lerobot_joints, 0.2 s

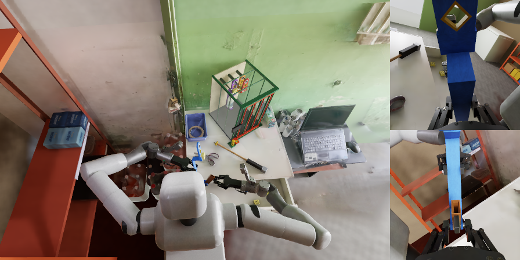R joints -64 70 19 -120 70 -12 54, 229 -146 108, 26 97 -3, 87 -25 -43, 25. L joints -99 44 125 -101 -98 -2 -58, 286 -32 157, -38 -91 -16, -86 29 42, 30. Camera -133 -25 1241, 52 -1 -85, -5 -100 -1
{"right_j1.pos": -64.1, "right_j2.pos": 69.8, "right_j3.pos": 19.4, "right_j4.pos": -119.5, "right_j5.pos": 69.8, "right_j6.pos": -11.8, "right_j7.pos": 53.9, "right_grip.pos": 35, "left_j1.pos": -99.3, "left_j2.pos": 43.8, "left_j3.pos": 124.7, "left_j4.pos": -101.0, "left_j5.pos": -97.5, "left_j6.pos": -2.5, "left_j7.pos": -58.4, "left_grip.pos": 41}

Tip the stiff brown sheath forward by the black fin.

{"right_j1.pos": -65.2, "right_j2.pos": 68.6, "right_j3.pos": 21.1, "right_j4.pos": -119.3, "right_j5.pos": 69.6, "right_j6.pos": -11.1, "right_j7.pos": 55.1, "right_grip.pos": 35, "left_j1.pos": -99.3, "left_j2.pos": 43.8, "left_j3.pos": 124.7, "left_j4.pos": -101.0, "left_j5.pos": -97.5, "left_j6.pos": -2.5, "left_j7.pos": -58.4, "left_grip.pos": 0}
